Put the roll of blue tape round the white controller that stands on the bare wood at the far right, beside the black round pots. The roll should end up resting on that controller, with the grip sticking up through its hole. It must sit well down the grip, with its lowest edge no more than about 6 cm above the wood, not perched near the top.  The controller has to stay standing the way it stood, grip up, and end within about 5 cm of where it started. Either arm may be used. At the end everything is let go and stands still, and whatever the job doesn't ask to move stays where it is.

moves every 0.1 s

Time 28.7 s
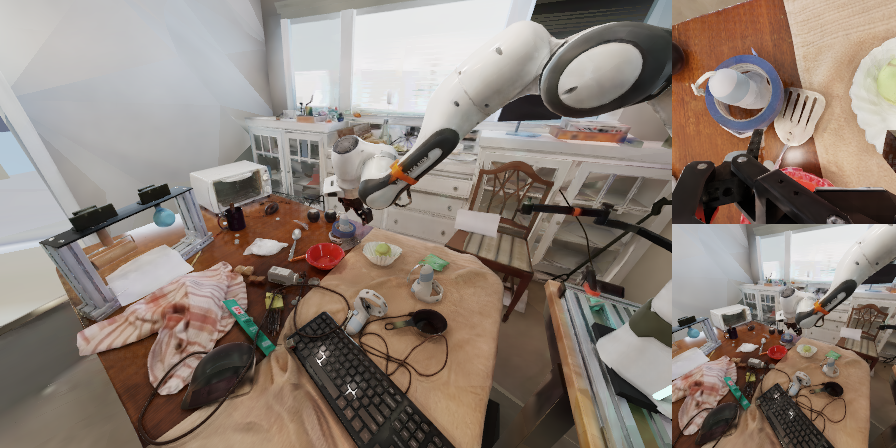C530 R518610445514587547568526431087e594497353

done
